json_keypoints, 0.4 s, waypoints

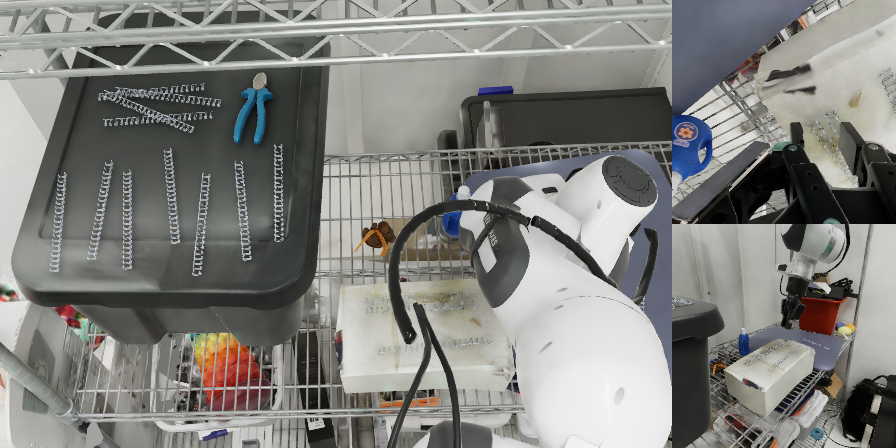R 663 -179 174, 12 27 -95, -88 47 2, 32. Camera 149 -4 1150, 54 7 -84, 4 -100 -6
{"arm": {"points": [648.1, -211.4, 288.7, 686.0, -191.2, 173.7, 640.1, -166.5, 174.7]}}

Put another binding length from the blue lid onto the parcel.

{"arm": {"points": [652.3, -330.9, 262.8, 694.5, -342.0, 148.0, 676.8, -293.0, 148.6]}}
